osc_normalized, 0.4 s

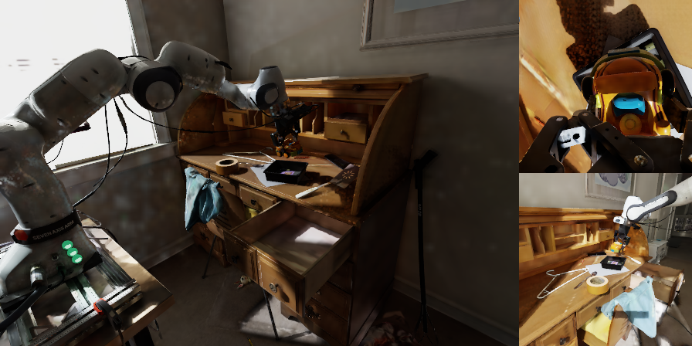R 834 -183 343, 29 -4 -96, -92 27 -29, 69. Camera -58 -791 666, 69 62 -38, 64 -76 -7

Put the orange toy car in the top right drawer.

[0.000, 0.000, 0.000, 0.000, 0.000, 0.000, 0.32]
